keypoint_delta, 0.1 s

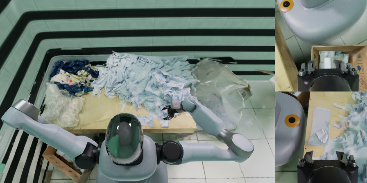R 188 1180 534, -49 86 13, -2 -15 99, 69. L -463 1257 316, 35 93 -6, -45 11 -89, 58. Camera 1306, 0 84 54, 100 0 0

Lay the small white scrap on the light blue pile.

R451519525540508476499517462 L500497500498500496502499504
